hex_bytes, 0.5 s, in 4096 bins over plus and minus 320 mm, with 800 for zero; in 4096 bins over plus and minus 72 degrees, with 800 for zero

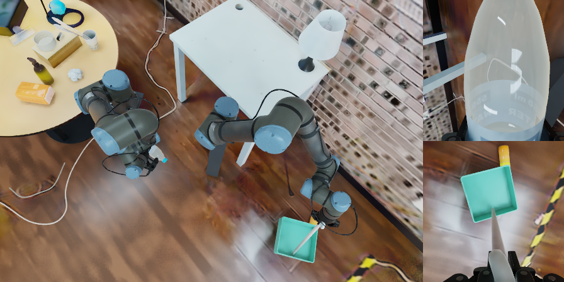R 632 1447 201, 13 98 -14, 87 -18 -46, 15. L -273 1652 666, 11 68 72, -50 66 -55, 67. Camera 2200, 6 92 40, 100 -6 0

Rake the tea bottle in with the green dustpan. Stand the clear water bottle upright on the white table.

A68AD78637B67F7873FEA7A94578848FD7C578DB2C
